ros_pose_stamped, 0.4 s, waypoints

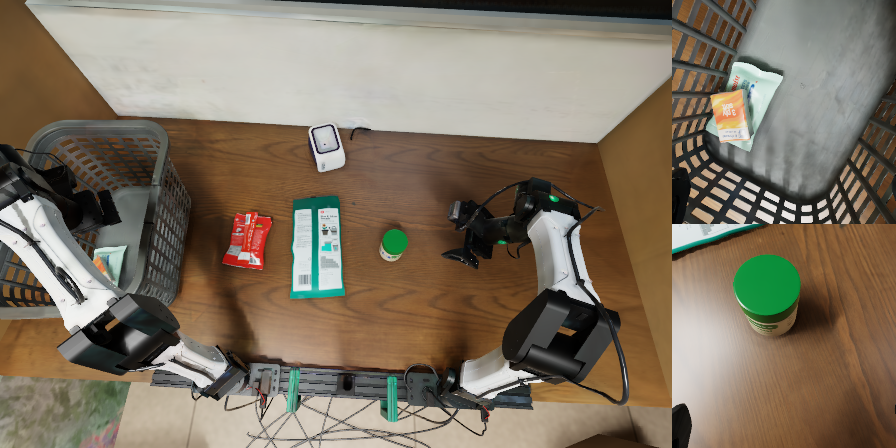R 335 -235 165, 16 63 -76, 97 -24 0, 97. L 268 534 279, 21 24 -95, 52 -85 -10, 97. Camera 26 36 908, 40 0 -92, 6 -100 2
right_pose: {position: {x: 0.3353, y: -0.2347, z: 0.1645}, orientation: {x: -0.740, y: -0.578, z: -0.271, w: 0.211}}
right_gripper: {position: 0.0971}
left_pose: {position: {x: 0.2678, y: 0.5339, z: 0.2787}, orientation: {x: -0.952, y: -0.259, z: -0.137, w: 0.091}}
left_gripper: {position: 0.0967}

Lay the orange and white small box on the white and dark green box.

right_pose: {position: {x: 0.3353, y: -0.2346, z: 0.1645}, orientation: {x: -0.741, y: -0.578, z: -0.270, w: 0.211}}
right_gripper: {position: 0.0966}
left_pose: {position: {x: 0.2109, y: 0.5947, z: 0.1385}, orientation: {x: -0.929, y: -0.320, z: -0.131, w: 0.130}}
left_gripper: {position: 0.0970}
